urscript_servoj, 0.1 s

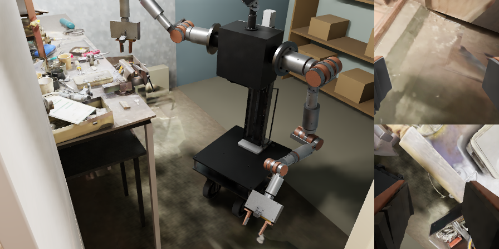R joints -95 -41 124 -97 135 95 12, 543 -449 163, 15 8 -99, 48 -88 0, 38. L joints -80 -90 92 -100 14 45 -21, 657 459 -386, 73 1 -68, 1 -100 0, 72. Torso joints 438. Base. Head -40 35. Camera 1558 869 788, -62 -55 -56, -66 75 0
servoj([-1.6540, -0.7227, 2.1600, -1.6941, 2.3631, 1.6510, 0.2076]) # right
rq_move(121) # right
servoj([-1.4038, -1.5782, 1.5973, -1.7466, 0.2417, 0.7803, -0.3598]) # left
rq_move(1) # left
set_torso([0.438])
set_base([0.000, 0.000, 0.0000])
set_head([-0.6996, 0.6192])

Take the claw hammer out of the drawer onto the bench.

servoj([-1.4896, -0.6025, 2.0622, -1.7663, 2.2991, 1.7387, 0.2706]) # right
rq_move(104) # right
set_base([0.000, 0.000, 0.0002])
set_head([-0.6986, 0.6175])
